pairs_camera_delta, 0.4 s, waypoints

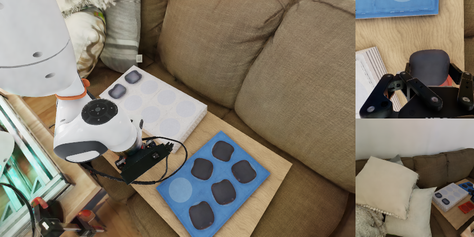R -127 160 668, 11 52 85, -80 55 -23, 73. Camera 880, -11 -50 -86

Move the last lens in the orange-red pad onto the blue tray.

position x=+100 y=+55 z=-48 rotation rx=+3.4 ry=+13.0 rz=+21.8 grip=-39
